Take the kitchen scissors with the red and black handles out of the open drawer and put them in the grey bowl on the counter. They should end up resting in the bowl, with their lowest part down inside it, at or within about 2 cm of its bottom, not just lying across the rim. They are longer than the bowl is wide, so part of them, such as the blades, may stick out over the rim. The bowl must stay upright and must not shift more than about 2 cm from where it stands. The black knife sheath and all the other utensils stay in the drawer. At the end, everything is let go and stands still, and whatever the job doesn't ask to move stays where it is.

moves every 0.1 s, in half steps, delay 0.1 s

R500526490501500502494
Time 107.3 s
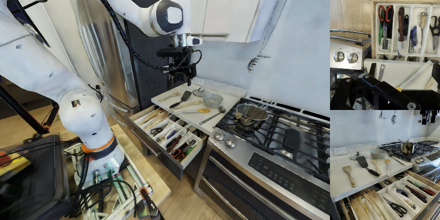C535 R523560386508599492430512570083e420468325

R501550480504500502494
R501594463509502506485
R505626451513502508490
R504654439519502514480
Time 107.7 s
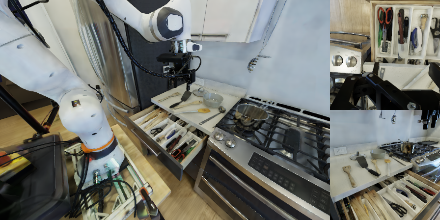C535 R522567383506599492430510571071e422468325

R502668436523502516489
R502674433525504519478
R502676433527504518488
R506676435527504518477
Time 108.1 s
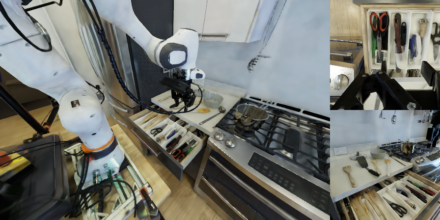C535 R521591374497600503432496573050e430467328

R509678436524504517487
R510682440521504517484
R510686447519502514493
R510680462514500510500
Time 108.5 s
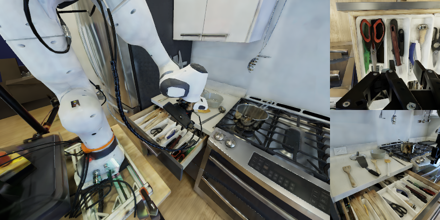C535 R519620364486597519436476573027e449471337

R514670474510500508500
R515644490505498504500
R515622504
R517588510
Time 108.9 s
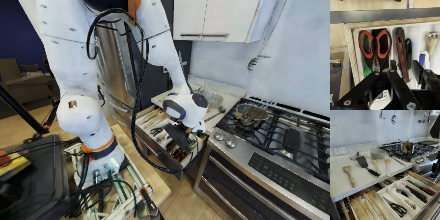C535 R517640360481595523438470573027e466479348

R518562512
R521534510
R521516505
R521504502
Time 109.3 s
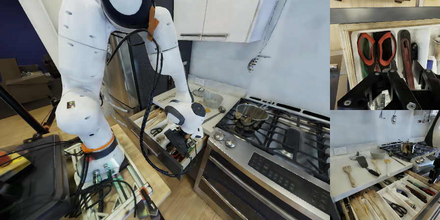C535 R516649362480595522438470572027e474485352

R520500501
R517500500
R516500501
R513502501
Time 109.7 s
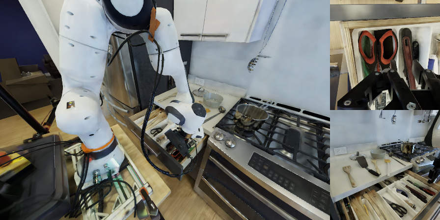C535 R518649362481595523437470572027e475486352

R509502499
R504502499
hold
hold
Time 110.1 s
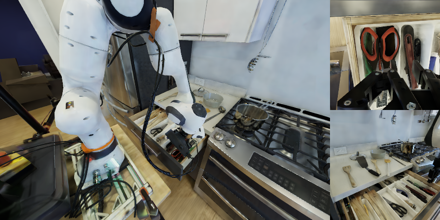C535 R519649362482596524437471572027e475486352

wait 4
R493510500
R487522499
R476542500
R467556498
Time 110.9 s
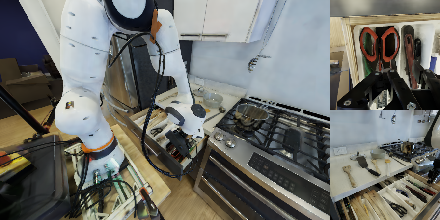C535 R518652362483596524437471572027e477488353

R467568501499498503500
R470574502
R482568505
R490562507
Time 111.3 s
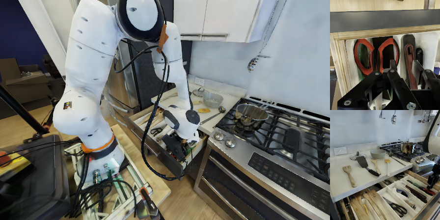C535 R513660363482595524437470572027e482492354

R498550508
R501542509
R503530505
R503522505
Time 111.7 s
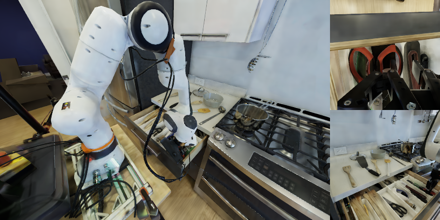C535 R511667364481595523437470572027e487498355

R504512502
R506506501
R504500499
R504498499
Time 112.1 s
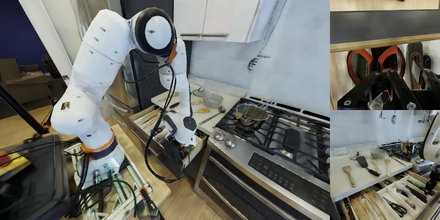C535 R511670365481595523437470572027e488500356

R503498498
R503498498
hold
hold
hold
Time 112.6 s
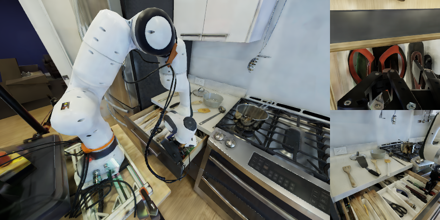C535 R512670364481595523437470572027e489500355

hold
hold
R498498501500498500473
R500498500500498500473
R500498500500500500476
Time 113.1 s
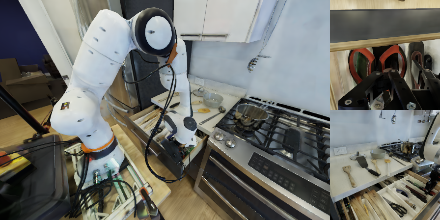C535 R512670364481595523437470571020e489500355

R500498500500500500486
R501498497500500500492
R501498497500500500492
R501498497500500500492
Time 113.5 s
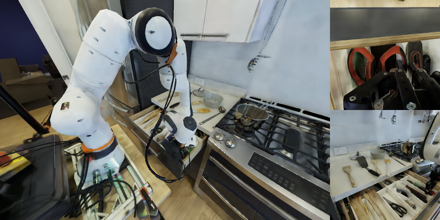C535 R511670365481595524436470571008e489500355

hold
hold
hold
hold
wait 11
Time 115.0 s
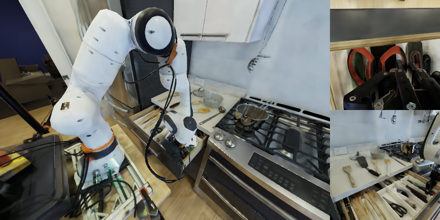C535 R512670364481595524437470571008e489500355

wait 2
R500484500
R500468500
R500434500502500496492
R498402504504500495492
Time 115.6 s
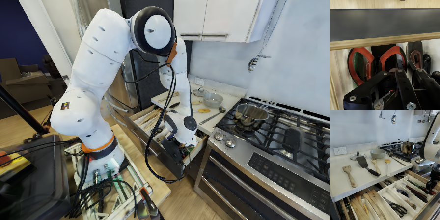C535 R512668364482595524436470571008e487499355

R495362506508502490492
R494332509510502486492
R491306516515504480492
R484292523519504478492
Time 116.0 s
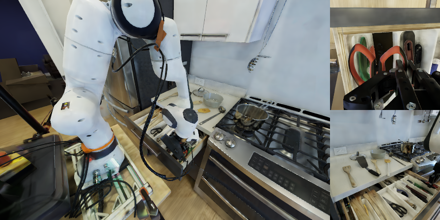C535 R515653363488596526434473570008e476487350

R491290540522504475492
R497292556524502474492
R519312584525502473492
R537332603524502471492
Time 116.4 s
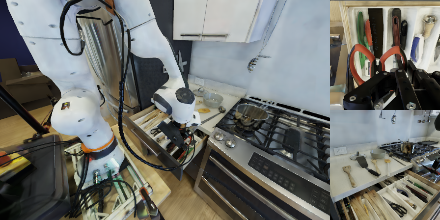C535 R519625366502594535431476568008e452472340

R558372627525502473492
R575406645524502474492
R593448660520502476492
R613478665516500477492
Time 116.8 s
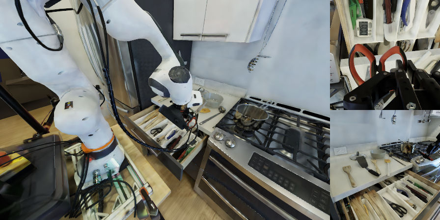C535 R527604382517587547428478566008e437468335

R625504669510500483492
R634524670505500489492
R638536672
R640540676
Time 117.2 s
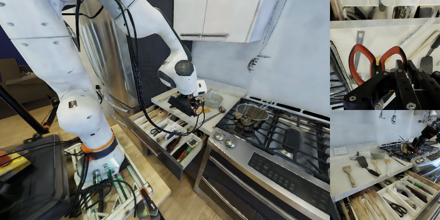C535 R542599403524581553426481564008e446471343

R638540680
R637538682
R636536683
R637536685
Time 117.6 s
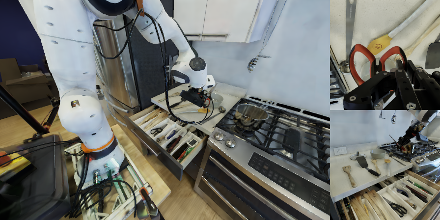C535 R559600425524581553425481563008e461479355

R636536683
R636538683
R624538677
R617538670
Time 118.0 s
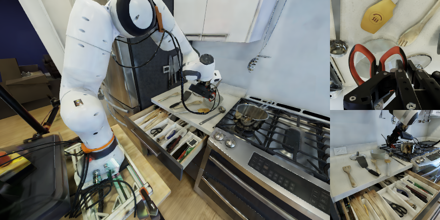C535 R577601446526581552426483565008e472491367

R599538648
R583536632
R562536608
R545534590
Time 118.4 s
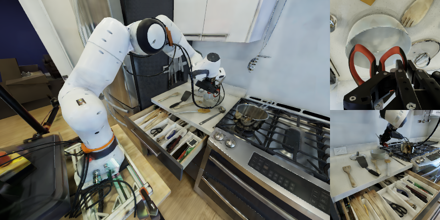C535 R591602463526581552426482565008e480506376

R525532568
R512528553
R499526542
R493524536
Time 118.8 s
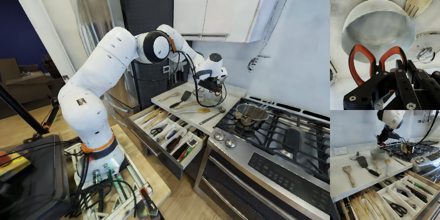C535 R597603468527581552426483565008e483514380

R490524531
R487526531
R491524526
R495518521
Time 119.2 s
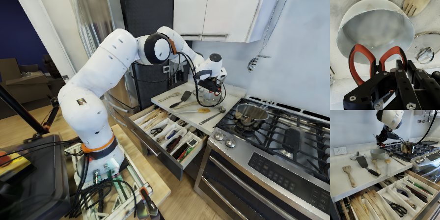C535 R596604471525581552426481565008e484516381

R500508510
hold
R504494495
R501492494
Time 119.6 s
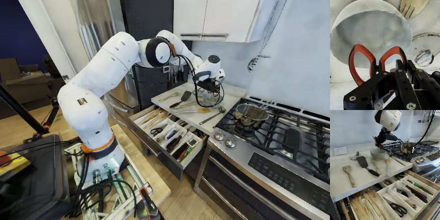C535 R595607473525582552426481565008e484519382

R499494496
R496498498
R495498496
R495498496
R496498498
R496498498
R494498499
R494498499
R494498499
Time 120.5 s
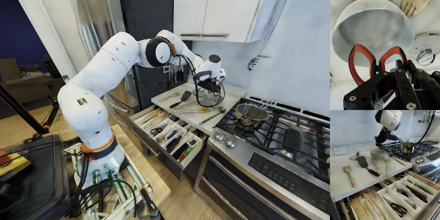C535 R596606473525582552426481565008e484519382

R494498499
R494498499
R496500498
R495500496
R498502497
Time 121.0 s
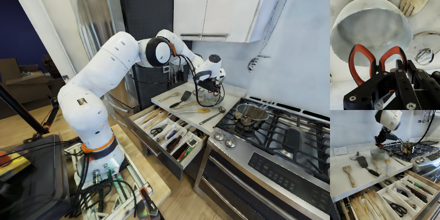C535 R596606473525582552427481565008e484518382

hold
hold
hold
hold
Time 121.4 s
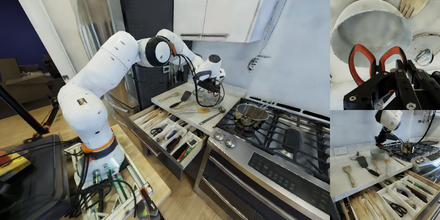C535 R595606472525582552427481565008e484519382

hold
R508508502
R515518504
R525540507497502495492
R535560512495504493492
R541576518496506491492
R549584522496510491492
R550588524498510489492
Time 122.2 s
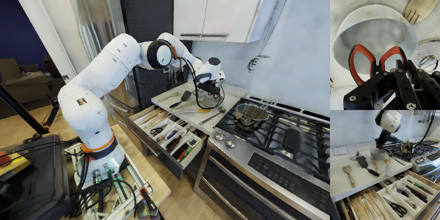C535 R596612472525583550426483565008e485522382

R549586525499508491492
R543578524500506490492
R539570522502506492492
R535558522503506491492
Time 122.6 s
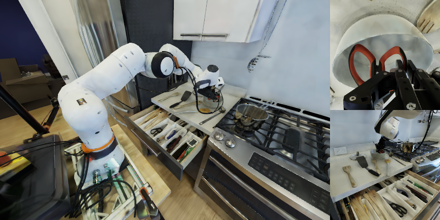C535 R599624472526584548427485567008e487532384

R531548520504506492492
R526538521504504492492
R524532520503504493492
R524524520503504493492
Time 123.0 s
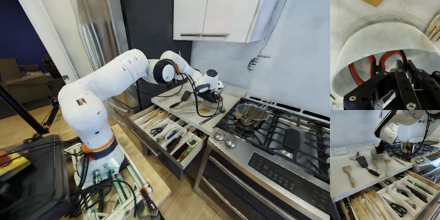C535 R600631472528584547428486568008e489539384

R521520520504504495492
R520514518504504495492
R516512516504504495492
R516510516504504495492
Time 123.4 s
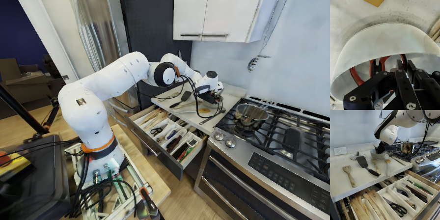C535 R601632473528583547428486568008e489542384

R513510515504504495492
R513508515504504495492
R513508515504502495492
R511504512
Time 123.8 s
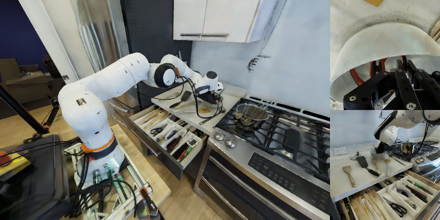C535 R602633474529583548428486568008e489543384

R508502509
R506500505
R504498502
hold
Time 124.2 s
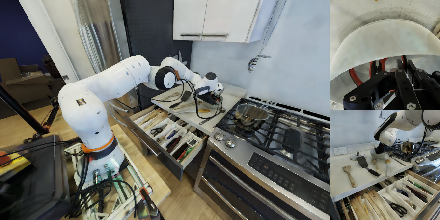C535 R603634475531582549428486568008e489546384

hold
R498498497
R498498497
R498498497
R498498497
R498498497
R498498497
R498498497
R498498497
R498498497
R496498498
R496498498
R497498499
R497498499
R497498499498500501516
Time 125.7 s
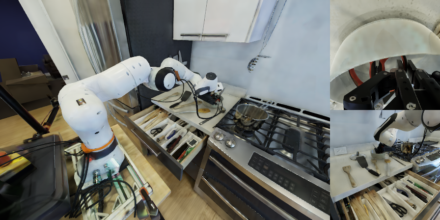C535 R604634475531582549428486568008e489547384

R496496501498500501516
R496496501498500501516
R496498501498500501507
R494492499
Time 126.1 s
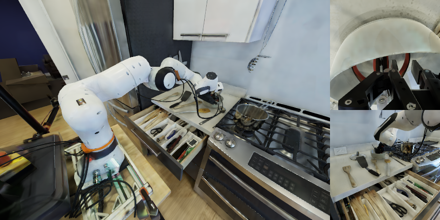C535 R604633475530582548428487568024e490547384

R493488497
R490470492
R487454487
R474428476500500500508
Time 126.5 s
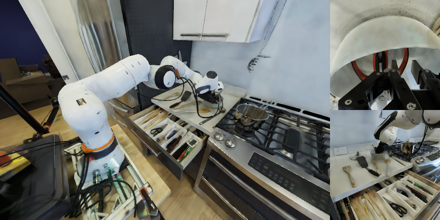C535 R603631474530582548428486568024e489543384

R463408467500500500508
R445398458501500497540
R429396454501498497535
R419408456502498499540
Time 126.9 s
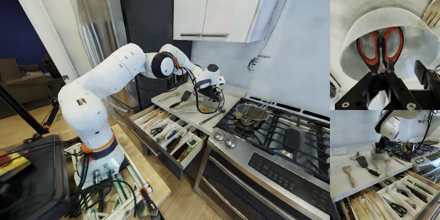C535 R601619470531583547429487569039e487529383

R417422457502498499539
R429440464502498499530
R441456470502498496521
R460474481502498496512
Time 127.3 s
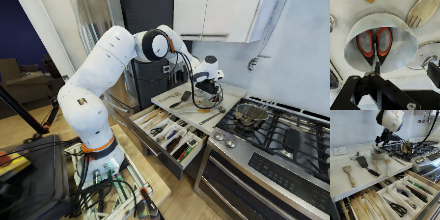C535 R592607465529583547429486569076e481512380

R477488491504498495500
R488494501504498495500
R497498507505500494500
R501496509504500492500
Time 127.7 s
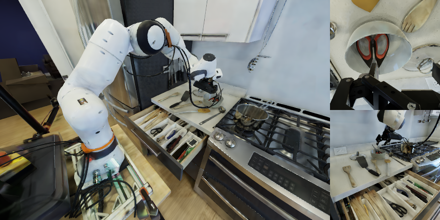C535 R588605462528584546429486569083e478506378

R505496511504500492500
R504496509504498495500
R503496508
R503496505
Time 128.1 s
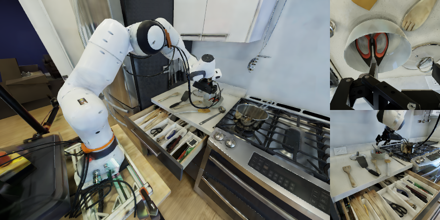C535 R588605463530583547429487569083e478506378

R504498502
hold
hold
hold
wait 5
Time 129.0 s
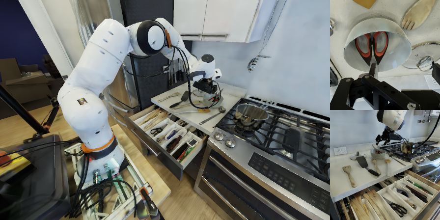C535 R588605463530582548428487569083e478506378

hold
hold
hold
hold
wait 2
